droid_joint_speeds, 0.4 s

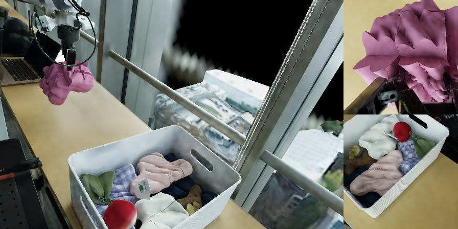R joints 38 37 6 -88 -4 125 50, 523 476 201, 0 1 -100, 10 99 1, 47. Camera 293 -411 554, 61 63 -48, 78 -58 22

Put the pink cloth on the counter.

[0.17, 0.33, -0.01, 0.40, -0.02, -0.07, 0.18, 0.91]
